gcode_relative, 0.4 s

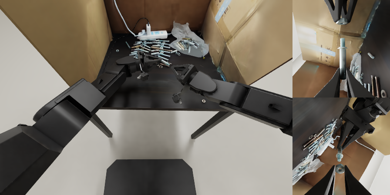R 582 -94 156, 78 57 -26, -14 57 81, 16. L 656 -37 131, 21 -98 7, -21 -11 -97, 10. Base. Camera 220 25 555, 50 0 -87, -1 -100 0

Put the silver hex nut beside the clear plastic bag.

T1 G91 G1 X1.3 Y0.8 Z1.5 A33.8 B26.4 C-3.5 S0.0
T2 G91 G1 X0.0 Y0.0 Z0.0 A0.0 B0.0 C0.0 S0.0
